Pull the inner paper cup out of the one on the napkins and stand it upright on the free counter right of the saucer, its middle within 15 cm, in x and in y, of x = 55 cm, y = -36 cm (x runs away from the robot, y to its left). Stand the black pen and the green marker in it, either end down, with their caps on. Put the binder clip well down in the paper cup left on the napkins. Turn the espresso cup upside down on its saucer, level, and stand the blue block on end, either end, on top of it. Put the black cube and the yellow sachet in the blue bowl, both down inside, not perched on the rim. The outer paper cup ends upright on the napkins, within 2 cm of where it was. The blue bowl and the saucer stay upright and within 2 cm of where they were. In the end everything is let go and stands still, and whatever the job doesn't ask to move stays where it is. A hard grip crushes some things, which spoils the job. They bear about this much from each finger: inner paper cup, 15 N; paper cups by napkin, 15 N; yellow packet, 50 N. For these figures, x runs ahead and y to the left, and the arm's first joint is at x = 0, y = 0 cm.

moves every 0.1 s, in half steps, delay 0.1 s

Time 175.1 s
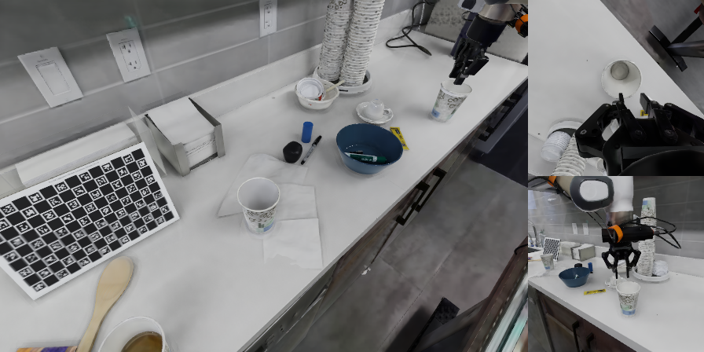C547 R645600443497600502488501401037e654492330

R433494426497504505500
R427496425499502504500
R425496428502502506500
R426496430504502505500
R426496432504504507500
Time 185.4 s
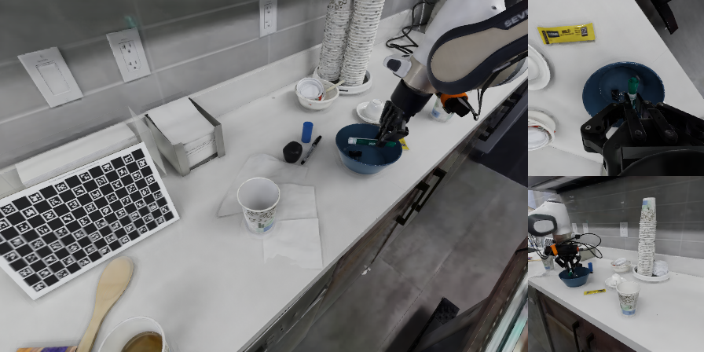C547 R580616391483599502489500401016e649486311

R586456546496510470490
R587464550497510468490
R591464555496510464490
R592464559496512464490
R591466564495512462490
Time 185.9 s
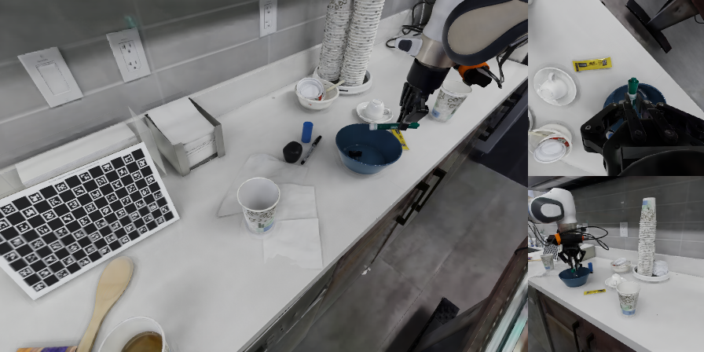C547 R594608398499600499486499401016e652486310

R591468565495512462490
R592470567495512462490
R591470570495512462490
R591470570495510462490
R591468570495510460490
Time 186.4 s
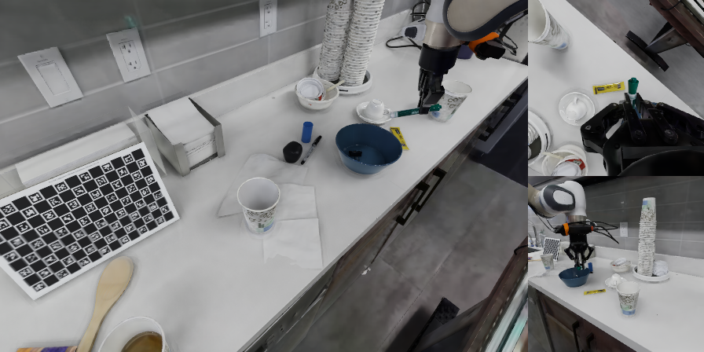C547 R609602407518598495482498402016e651487315

R593468569495512460490
R593466571495512460490
R593466571495512460490
R594466573495512460490
R591464572495512460490
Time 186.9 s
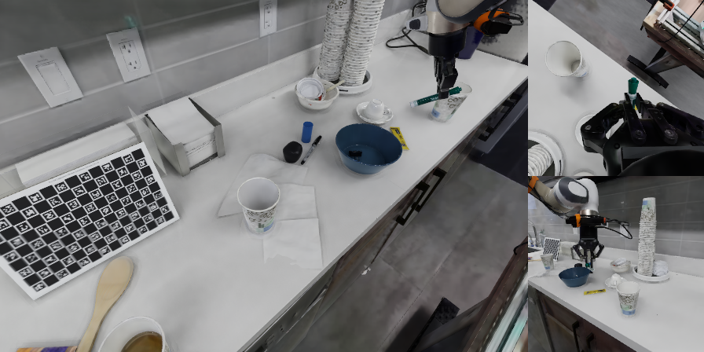C547 R624596417536593489478497403016e648490323

R591464572495510460490
R592464574495510460490
R592462574495508460490
R594462573493508460490
R594460573493508460490
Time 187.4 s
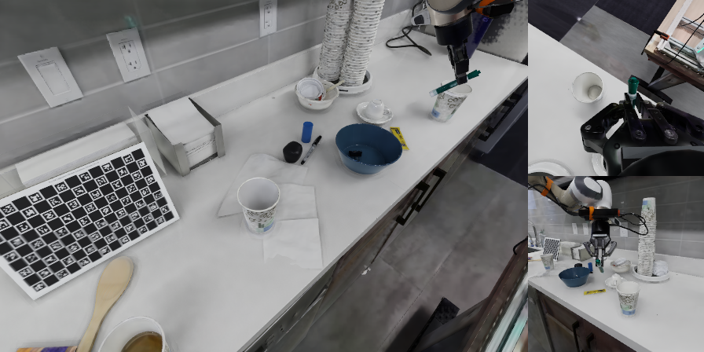C547 R639590427553583483473498404016e643495332

R594460573493508462490
R594460573493508460490
R594460573491508461490
R581466566492506465490
R569474559493506469490
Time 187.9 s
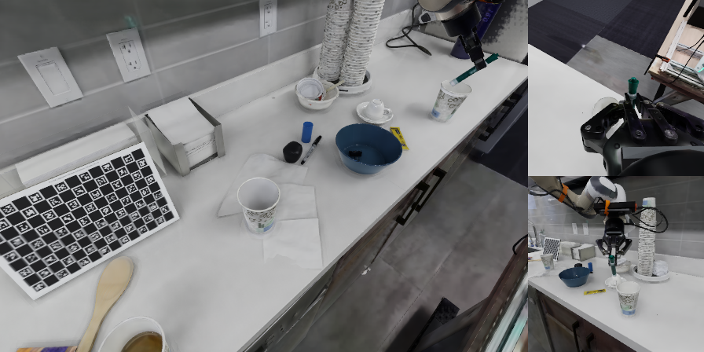C547 R656584437568569476468498405016e640503343

R558482552494506473490
R543492540498504478490
R532500531499502484490
R521508521501502487490
R517510516501502487490
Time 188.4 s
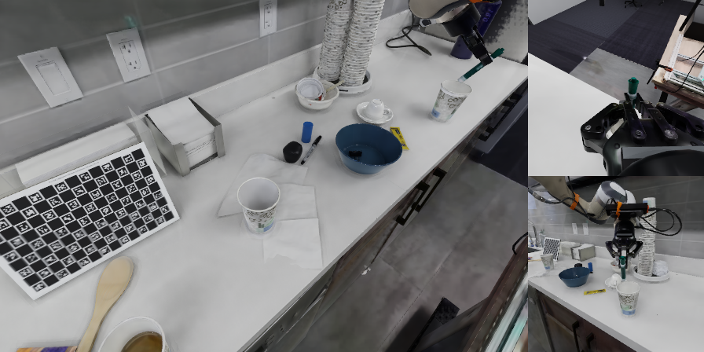C547 R661585442572564473467498406016e637509350

R515524515501502489490
R513540515503502489490
R507560517504502491490
R504570520506502492490
R502564520509502493490
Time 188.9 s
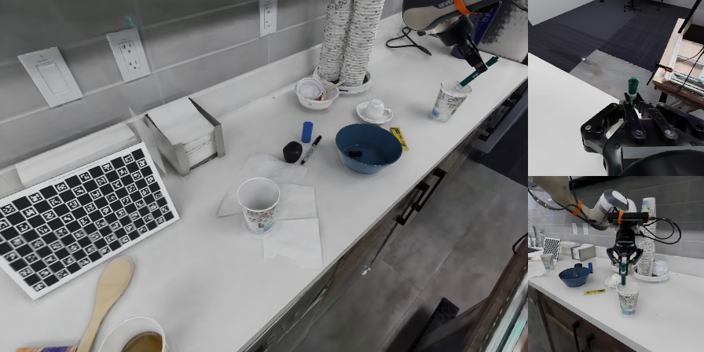C547 R661592442574561471467496406016e636512352

R499558519509502493490
R499548517509502495490
R499540517510504497490
R498534515510504497490
R500528515508504498490
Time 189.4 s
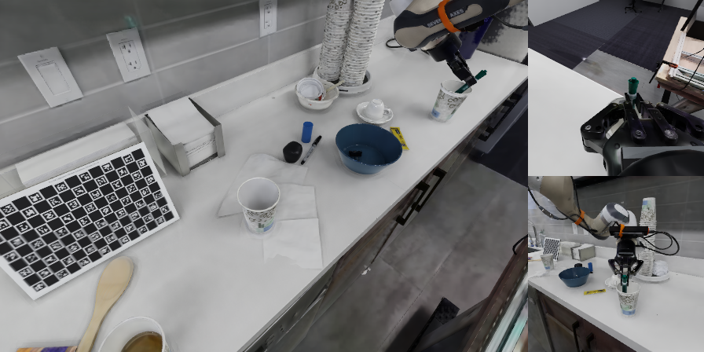C547 R660602443575560472468496406016e634516355

R500524515508504498490
R498524515508504498490
R498524515510504499490
R498526515510504499490
R498524515510504499490
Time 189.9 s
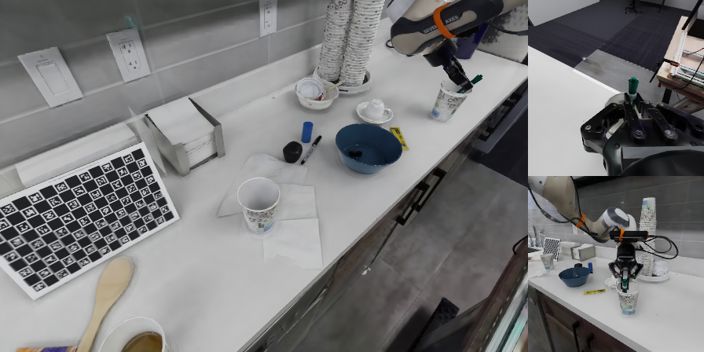C547 R659606444575559472468496405016e633518356

R502518514508504500490
R501514512508504498490
R503510512508504498490
R504508513508504500490
R504506513508504500490
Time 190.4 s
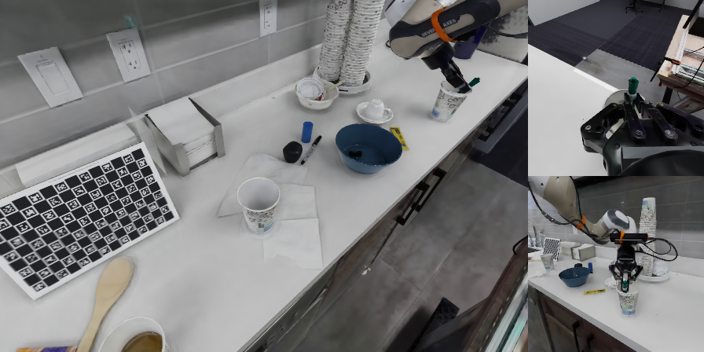C547 R659608444575559472468496405016e633519357

R504506513508506500490
R503506512508504498490
R502504508506504498490
R502504506
hold
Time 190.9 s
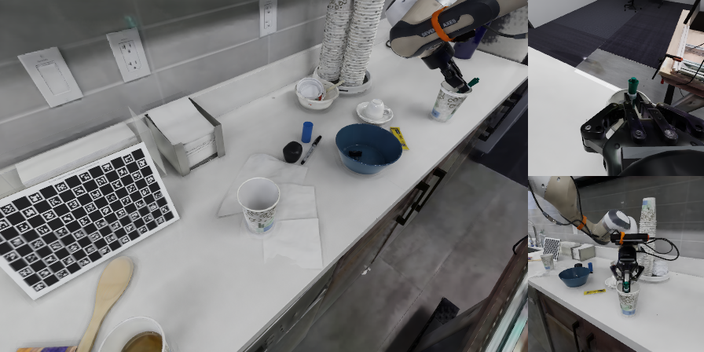C547 R659608445575560472466499406016e634519357

hold
hold
hold
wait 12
R501498498498498501514
R499498498498498501508
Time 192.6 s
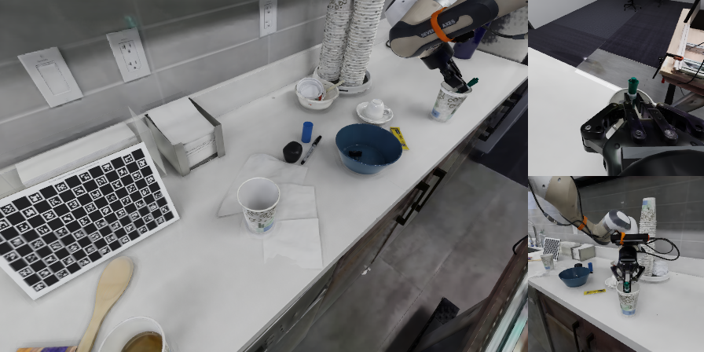C547 R659609446575560473465500406016e634520358

R499498498498498501508
hold
hold
hold
hold
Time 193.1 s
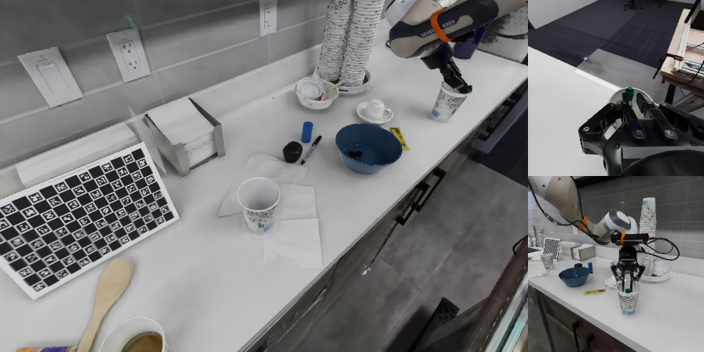C547 R659609446575560473466500406023e634520358

hold
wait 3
R494478500
R484458501
R467440495503506503500
R450428491504510507500
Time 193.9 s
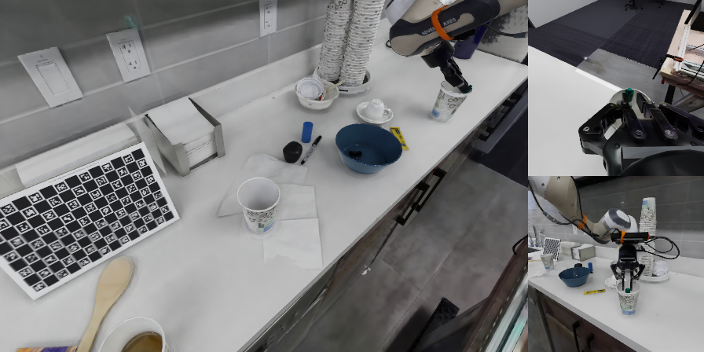C547 R659606446575560473466500406023e634519357

R431440476507518517500
R416458461510528526500
R434478465509524523500
R432490459513528523500
R426498451513532525500
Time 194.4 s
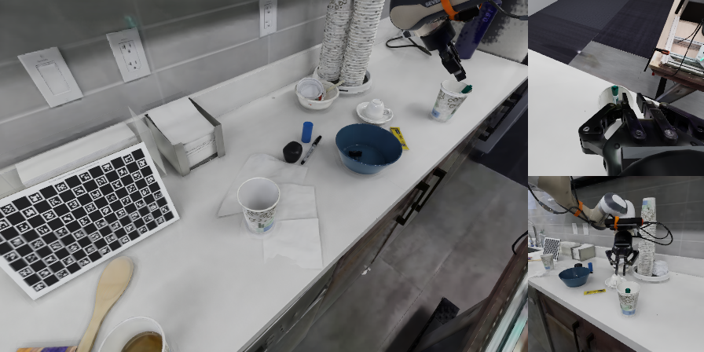C547 R647596442566569470459500409023e635513353

R436506452512530521500
R431506447515532525500
R427506442518534526500
R436510452515530525500
R431508449520530526500
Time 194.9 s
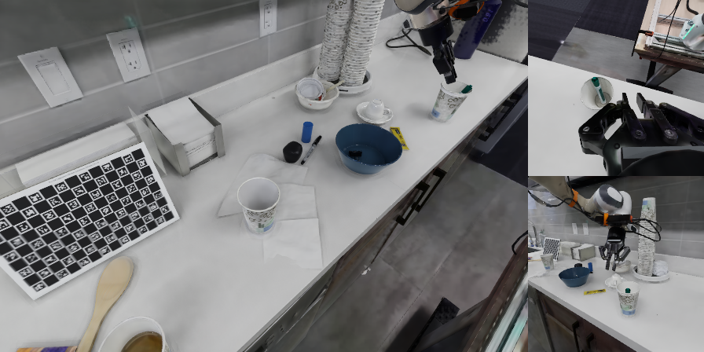C547 R637596435552578466446500416023e636509349

R426510446522534527500
R437512454519530524500
R431508449521532523500
R426508446524534524500
R437508454521530521500
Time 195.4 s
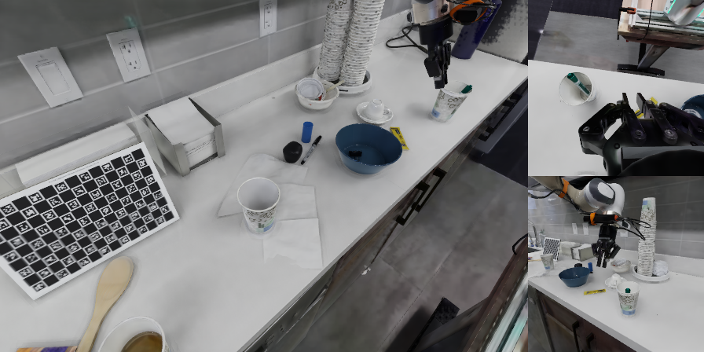C547 R626596427537588468434501425023e640501341

R431506447523530523500
R426506444526534524500
R437506454523530521500
R433504448523532523500
R428504446526534524500
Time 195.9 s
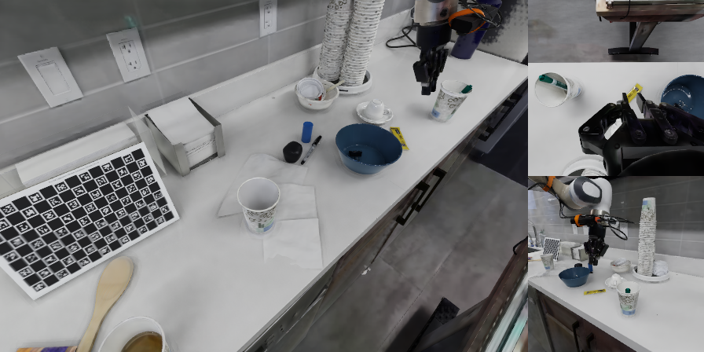C547 R614596419523594476424502435023e644494330

R439504455523532521500
R436502450524534520500
R429502447527536521500
R440502457522532519500
R434500452524532518500
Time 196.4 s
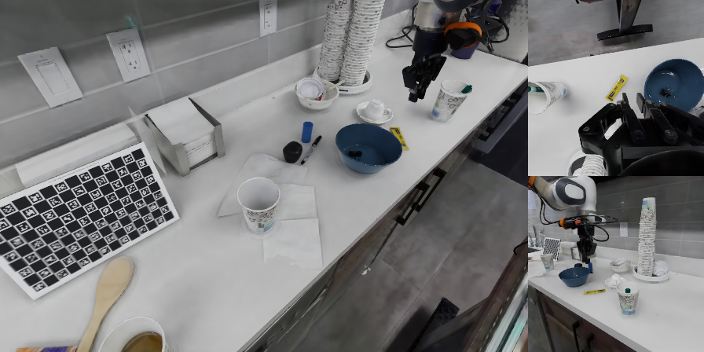C547 R601597410510599490414503449023e648488318

R430498451526536520500
R441498461522530519500
R437498455526532518500
R435498454528534517500
R448500465525530514500
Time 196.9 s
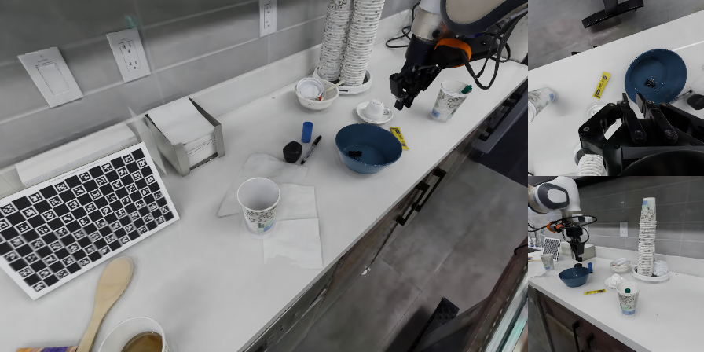C547 R589597402501600504407502463023e652486309

R447508461526532511500
R443516462529534513500
R452516470524530510500
R454530469522526510500
R460534476519524509500
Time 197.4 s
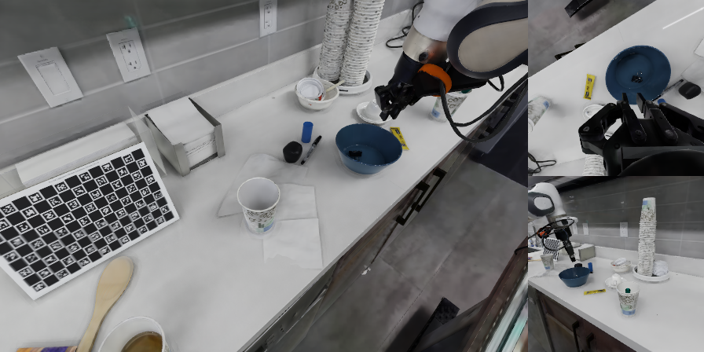C547 R580600395498598518403502476023e653485304

R464538483519524509500
R465536487517522508500
R469534494512520507500
R473530499508516506500
R477526507506514507500
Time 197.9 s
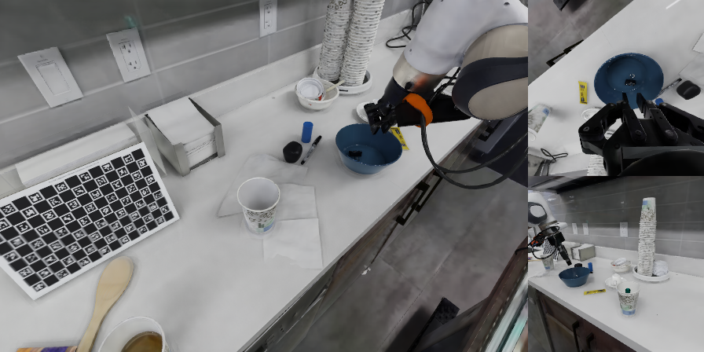C547 R574606389498596529401503485023e652485303

R480524510506512507500
R482522511504512507500
R484522509504512505500
R484522509504512505500
R484518511504510505500
